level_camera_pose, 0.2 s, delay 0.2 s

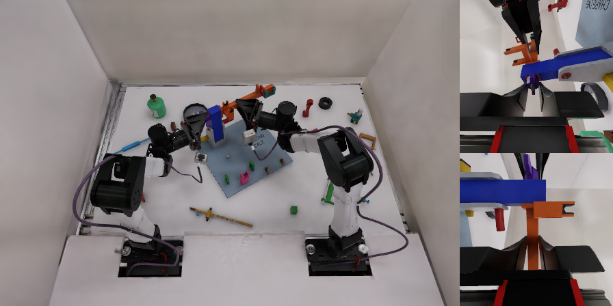R 21 754 634, -95 0 30, 0 -100 0, 24. L -96 754 577, 88 2 48, -12 97 19, 26. Camera 950, -1 87 50, 100 1 0
R505688409405500530500400500024 L476688394588502548488597519026

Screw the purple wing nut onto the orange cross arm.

R504688408404500528500400500000 L476688394588502548487597520039
